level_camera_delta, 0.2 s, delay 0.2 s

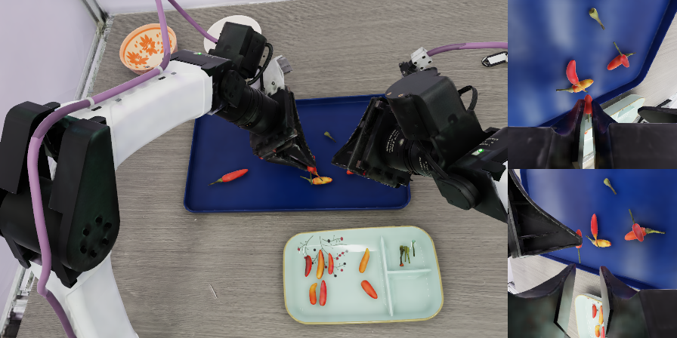R 15 610 325, -49 65 59, 76 65 -9, 27. L -50 651 357, 54 84 4, 84 -54 3, 7. Camera 704, -18 87 46, 98 20 0

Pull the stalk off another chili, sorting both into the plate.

R500500500500500500501 L529488511505509485498
